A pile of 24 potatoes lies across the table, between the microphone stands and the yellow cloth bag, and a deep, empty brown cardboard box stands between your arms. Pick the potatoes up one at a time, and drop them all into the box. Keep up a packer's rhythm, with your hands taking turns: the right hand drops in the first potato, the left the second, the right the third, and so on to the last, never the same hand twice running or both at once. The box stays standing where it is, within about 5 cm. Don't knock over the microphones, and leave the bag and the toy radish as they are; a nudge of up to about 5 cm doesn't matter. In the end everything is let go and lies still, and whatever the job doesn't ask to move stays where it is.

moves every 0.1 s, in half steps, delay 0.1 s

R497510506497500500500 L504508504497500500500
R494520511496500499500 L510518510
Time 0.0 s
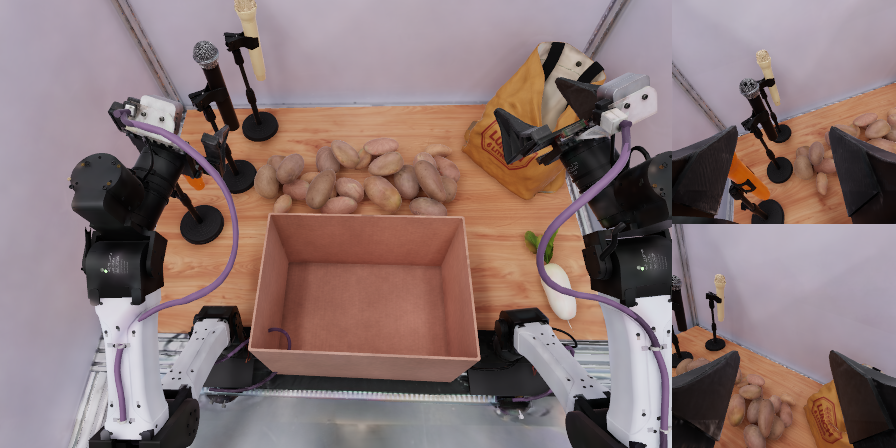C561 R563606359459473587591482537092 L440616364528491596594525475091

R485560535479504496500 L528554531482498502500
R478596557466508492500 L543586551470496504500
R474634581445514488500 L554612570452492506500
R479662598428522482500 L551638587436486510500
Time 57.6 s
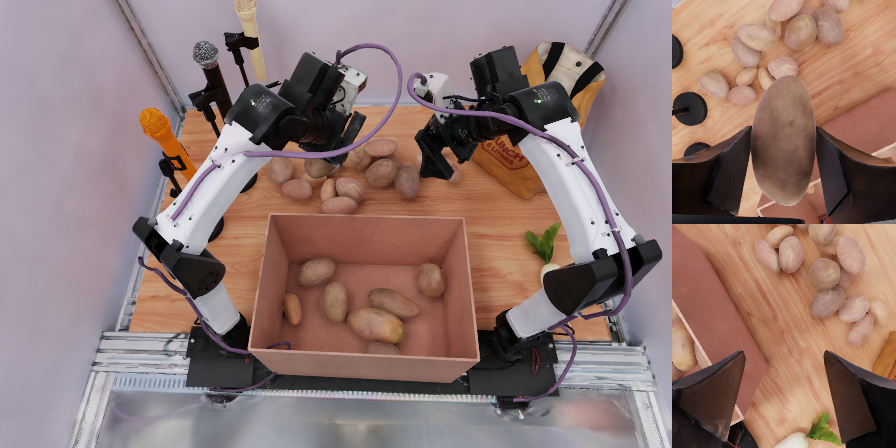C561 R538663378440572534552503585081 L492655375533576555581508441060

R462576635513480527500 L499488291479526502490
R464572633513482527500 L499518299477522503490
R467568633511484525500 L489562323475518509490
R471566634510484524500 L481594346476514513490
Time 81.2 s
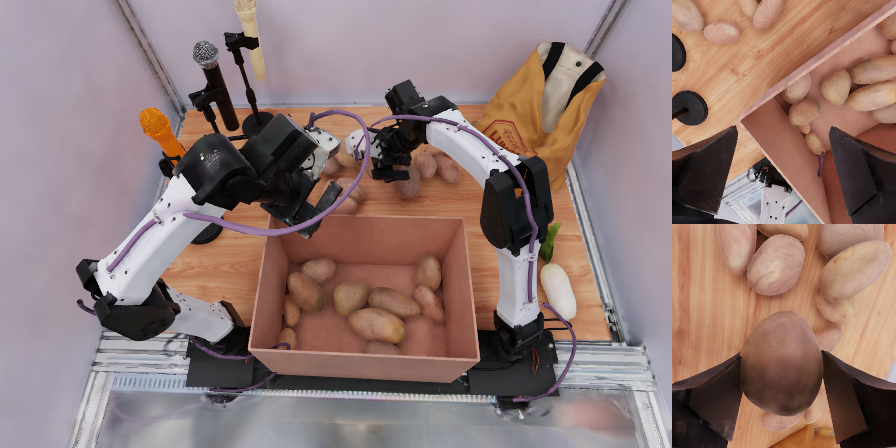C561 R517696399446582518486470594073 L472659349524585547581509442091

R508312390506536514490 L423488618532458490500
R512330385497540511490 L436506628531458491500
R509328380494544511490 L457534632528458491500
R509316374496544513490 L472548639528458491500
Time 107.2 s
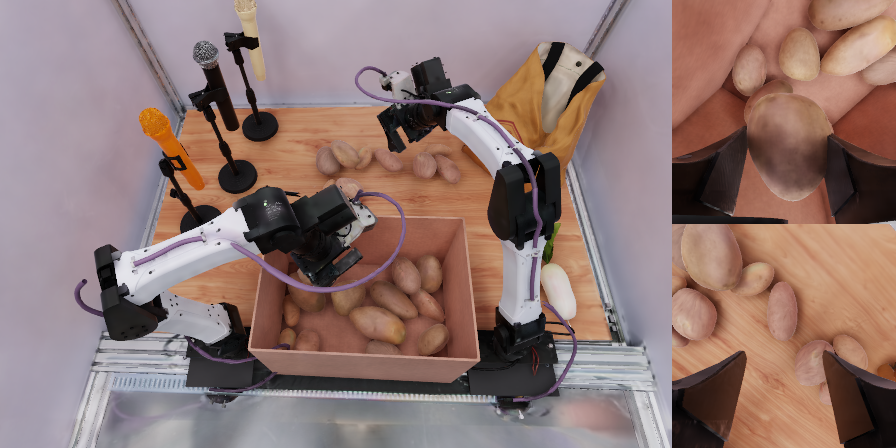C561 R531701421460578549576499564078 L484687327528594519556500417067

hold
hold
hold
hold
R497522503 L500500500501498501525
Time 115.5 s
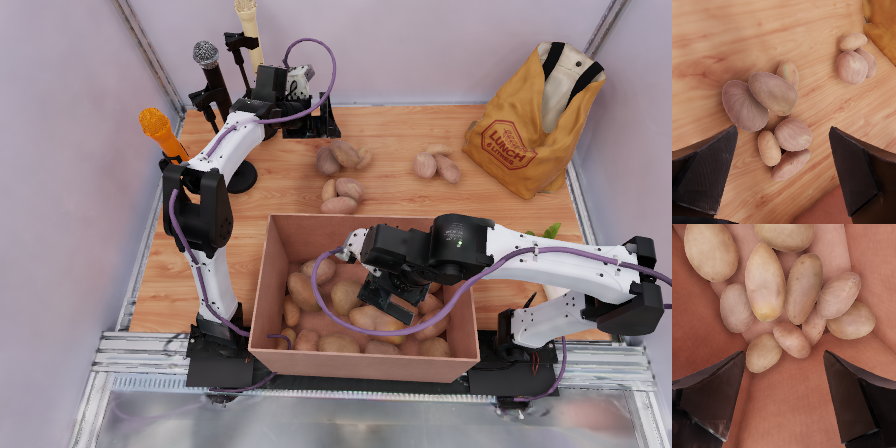C561 R521686314471594516543498590080 L484694421558563552581462456091

L537574522567562555500
L540606531547544541500
L540634537528526528500
L531624534517512517500
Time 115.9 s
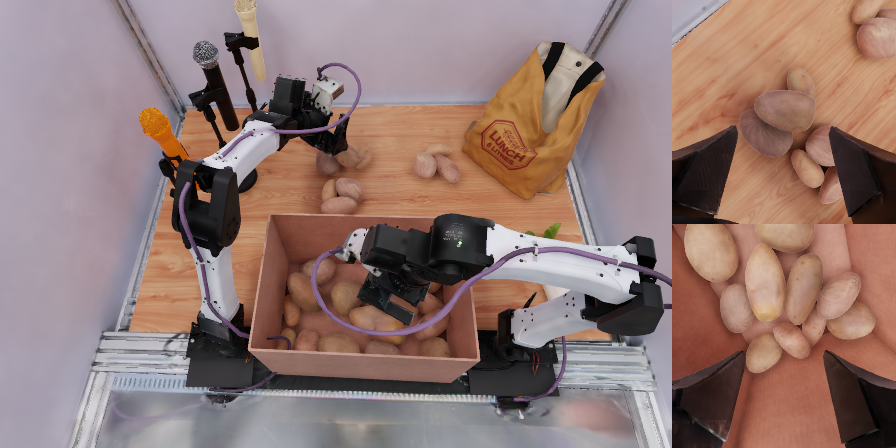C561 R521686314471594516543498590080 L491706425560561552568495427091

L524602527511504511500
L518564518510502507500
L518538515511502506500
L510538510507500507500
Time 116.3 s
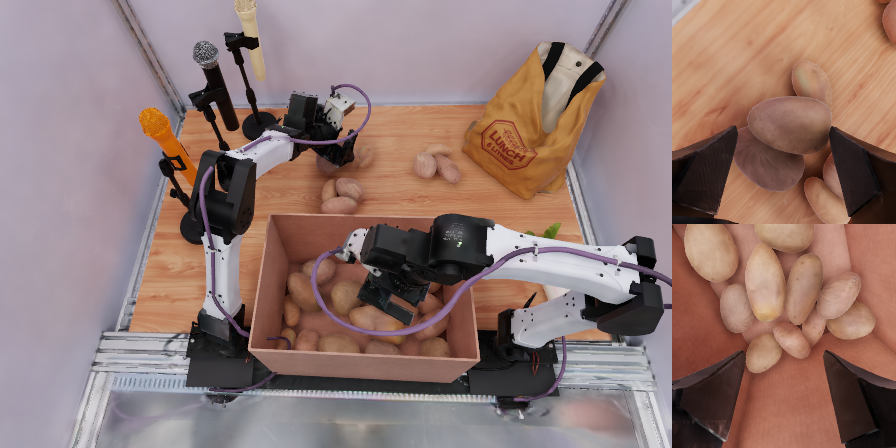C561 R521686314471594516543498590080 L494717429561560552566498425091

L506540503503500508500
L503536497501498510500
L499532496501498510500
L501522493500500508500
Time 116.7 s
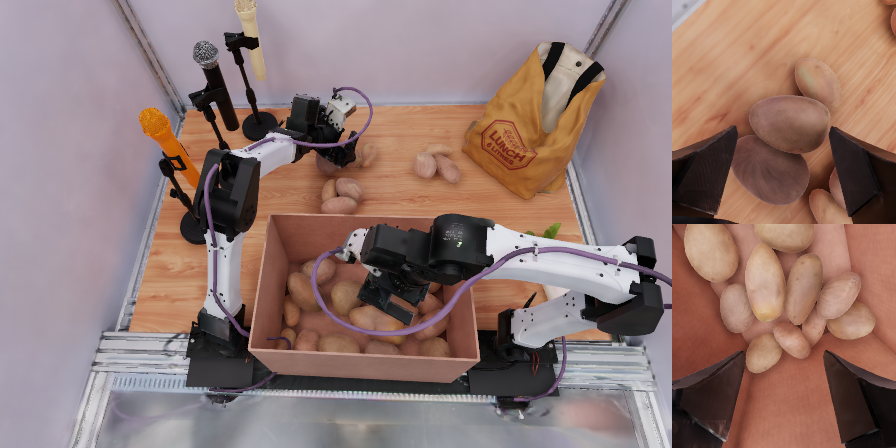C561 R521686314471594516543498590080 L494721431560560553567499425091

L504514493501500507500
L503516492501500507500
L504516490501500507500
L504514490500500506500
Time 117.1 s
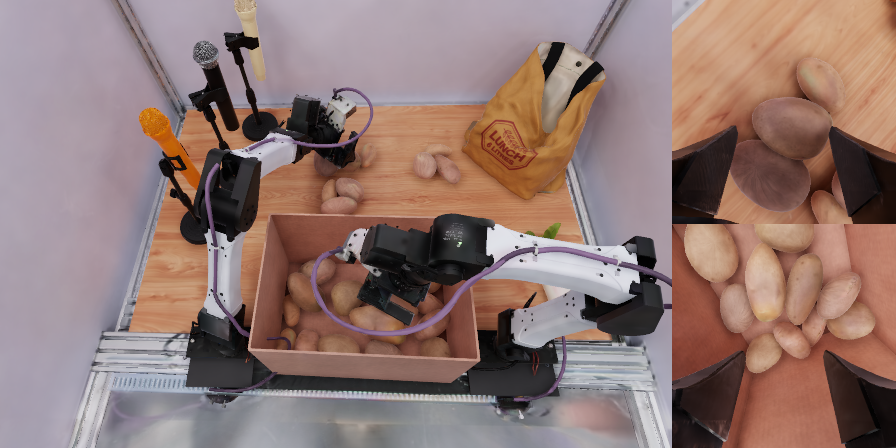C561 R521686314471594516543498590080 L495721431559560554567501426091

L501514490
L499510493
L496506499
L497502500
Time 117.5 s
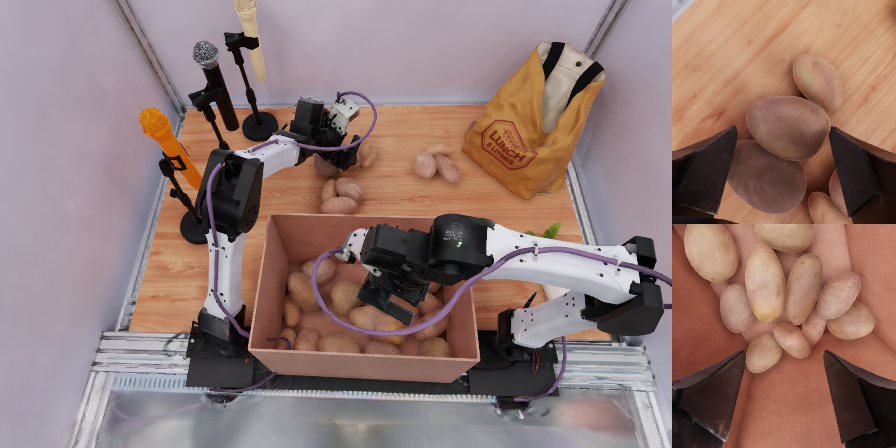C561 R521686314471594516543498590080 L495722430558561554567502425091

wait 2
L494486497
L490474493
L476422479
L462372462
L453332451
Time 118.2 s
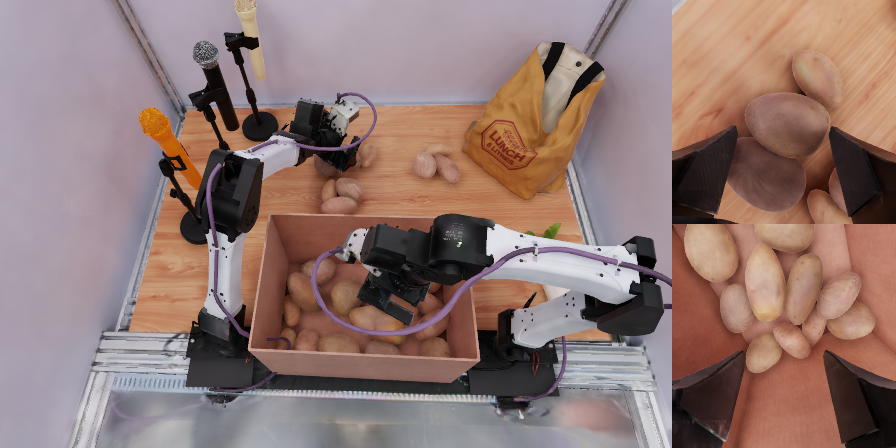C561 R521686314471594516543498590080 L494721427557564552566501425091

L449306452506502497500
L456340459
L467386468
L481436473496504499500
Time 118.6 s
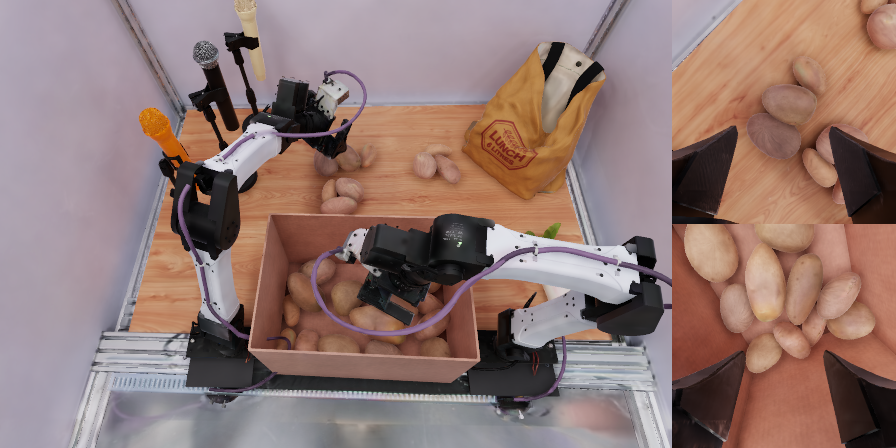C561 R521686314471594516543498590080 L488697423557560556567505426091

L490464479493504499500
L493464484
L496458493
L497454497504502493500
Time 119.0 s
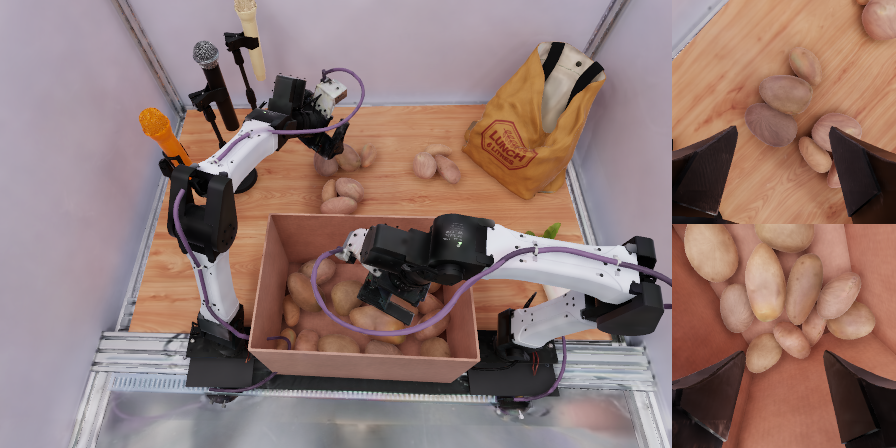C561 R521686314471594516543498590080 L487699421556564552567502426091

L499454499504502493500
L497456500506502494500
L499460499506502494500
L500472497
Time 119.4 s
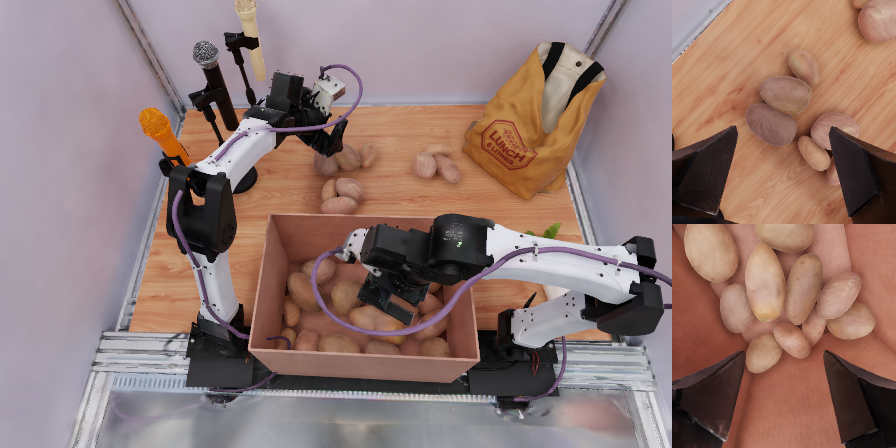C561 R521686314471594516543498590080 L487696421558563552566502425091

L501488499
hold
L500510500
L499510501
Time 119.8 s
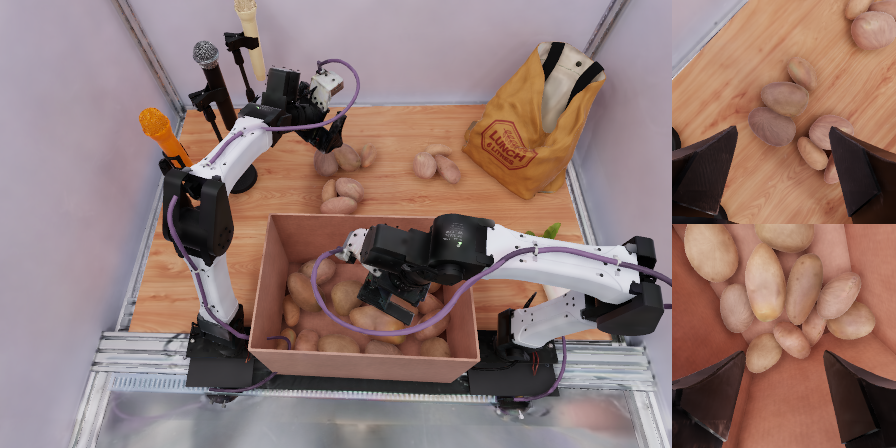C561 R521686314471594516543498590080 L487692421559560553566502425091

L499510501
L499510501
L499510501
L499510501
L499510501
L499510501
L499510501
L506524480493502501500
L513536459489506503500
L524568422479514504500
L535592391470520504500
L549606391473522502500
L563608402479522499500
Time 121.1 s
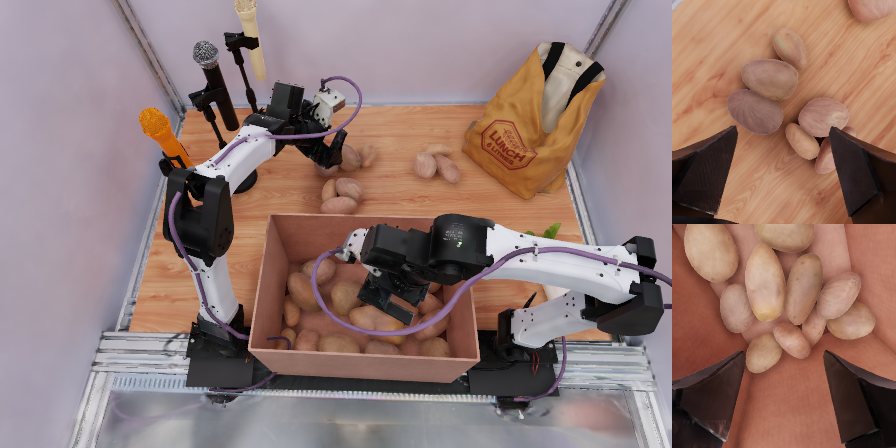C561 R521686314471594516543498590080 L487704412559568544563495423091

L563602445490516496500
L562600483500510494500
L555594504501504493500
L545594505
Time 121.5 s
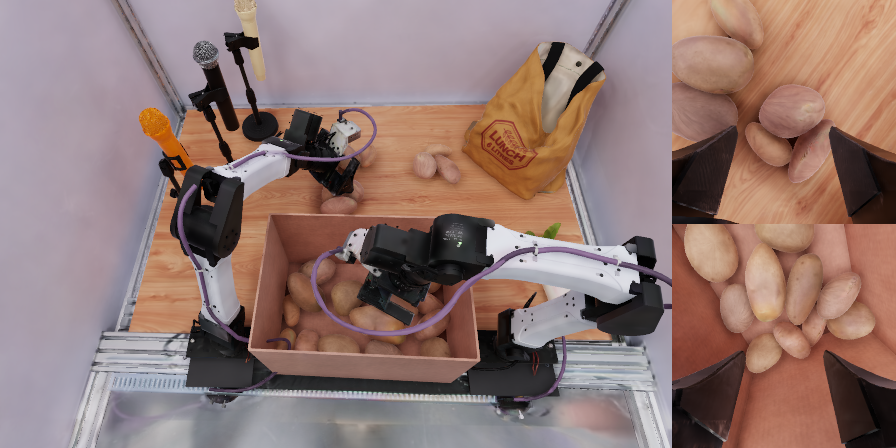C561 R521686314471594516543498590080 L495721404562571534556490418091

L537572500
L533548501
L520542503
L511546497
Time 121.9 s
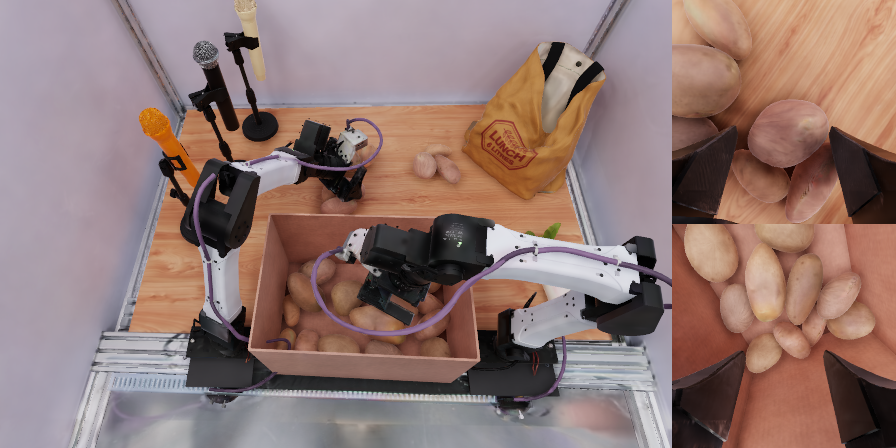C561 R521686314471594516543498590080 L500727404565569533555488418091

L504540493
L501534493
L500530492500498506500
L500530492500498506500
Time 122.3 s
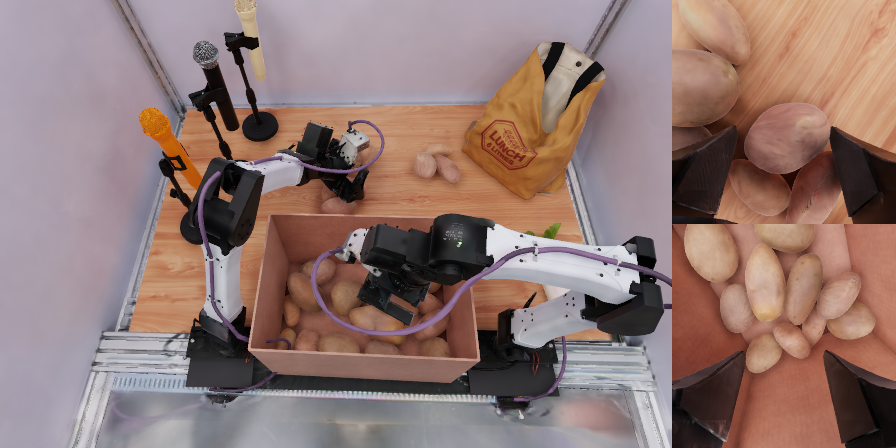C561 R521686314471594516543498590080 L501728405565568534555488417091

L499530490499498507500
L497530489497498506500
L499528490497498506500
L497520492
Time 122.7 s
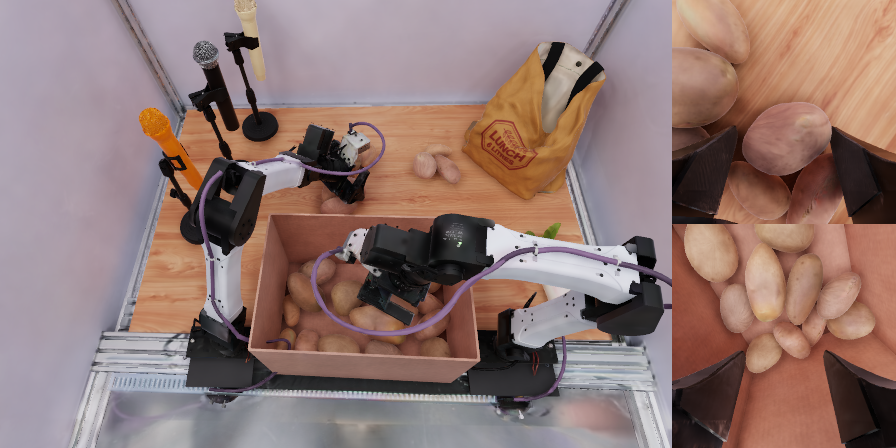C561 R521687314471594516543498590080 L501730405565568535556489418091

L496518490496500504500
L494518489494500506500
L493516487493500504500
L493516487493500504500
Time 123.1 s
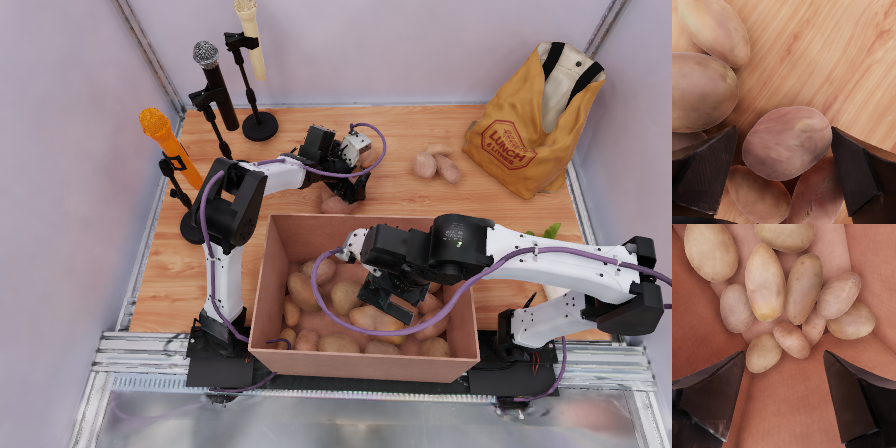C561 R521687314471594516543498590080 L502730405565567536556490418091

L493516487493500504500
L493516487493500504500
L493514487493500504500
L493514487493500504500
L493514487493500504500
L494514489494500503500
L494512489
L494512492
L494512492
L494510492
L494510492
L494510492
L493510493
L493510493
L491510494
L493510493
L493510493
L491510494
R500490500500498500512 L491510494497500503460
R501482501500498503512 L491510494497500503460
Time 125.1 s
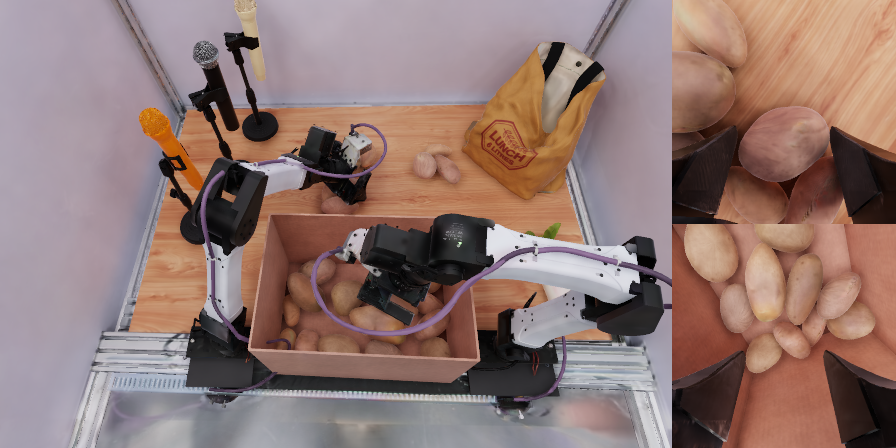C561 R521687314471594516543498590082 L502730405565567535556489418086

R509448511504494507508 L489510497499500504460
R516416521509490514500 L490510496499500504460
R533386544514484520500 L490502496499500504460
R553380561520480520500 L490496496
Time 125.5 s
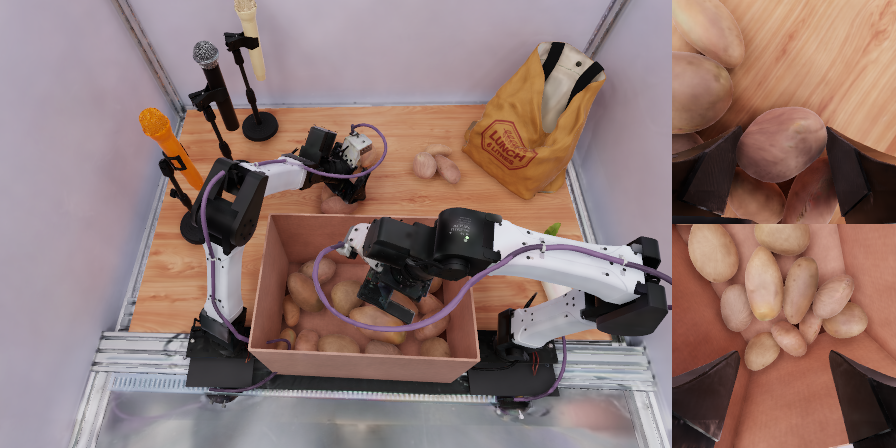C561 R521681316467593518542497591091 L503730405565567535556489418081

R572388575524474513500 L489460492
R581398580530470507500 L487426487
R581414586533464498500 L483372475
R578426589537462491500 L484320468506502503490
